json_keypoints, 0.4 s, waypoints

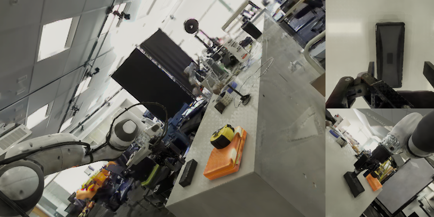R 579 258 66, -2 -3 -100, -26 97 -2, 76. Camera 229 -534 345, 55 83 -7, 52 -41 -75
{"arm": {"points": [581.3, 261.9, 186.0, 591.1, 212.2, 67.2, 566.2, 304.4, 65.0]}}

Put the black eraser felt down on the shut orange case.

{"arm": {"points": [579.6, 247.2, 185.4, 593.2, 201.1, 65.5, 566.0, 292.8, 65.3]}}
